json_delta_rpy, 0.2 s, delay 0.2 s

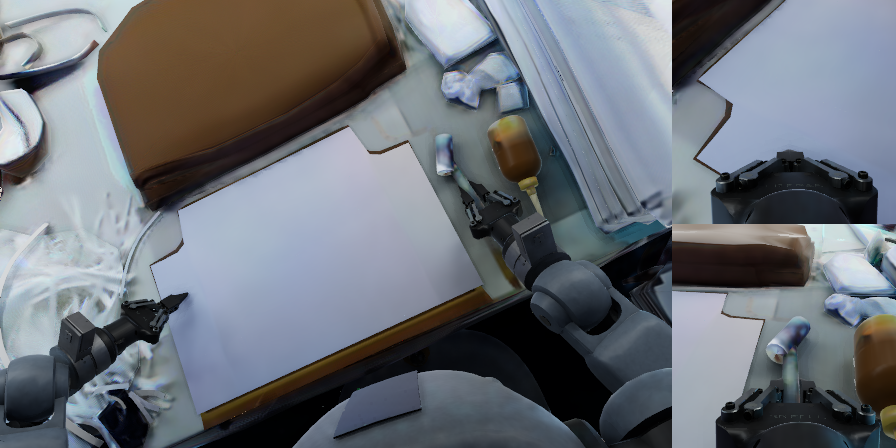R 382 -216 13, 82 14 -56, 17 -99 0, 17. L 374 352 11, 37 -53 -76, -81 -58 0, 0. Camera 138 -60 897, 29 10 -95, -31 -93 -19

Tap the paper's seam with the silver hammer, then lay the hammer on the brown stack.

{"right": {"position": {"x": 0.2, "y": 0.6, "z": 22.1}, "rotation": {"roll": 0.1, "pitch": -0.3, "yaw": -0.1}, "grip": 0.00}}
